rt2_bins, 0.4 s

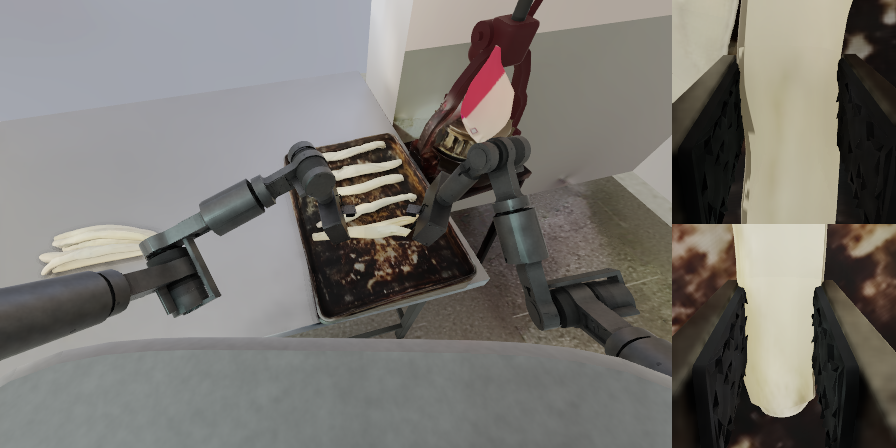R 529 -201 133, 13 20 -97, 93 -36 5, 18. L 533 -9 128, 9 -27 -96, -98 -21 -4, 25. Base. Camera 63 -2 808, 59 2 -81, 2 -100 -1

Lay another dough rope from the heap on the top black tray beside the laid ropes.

0 125 114 124 126 128 138 213 118 113 122 126 128 138 195 128 128 128
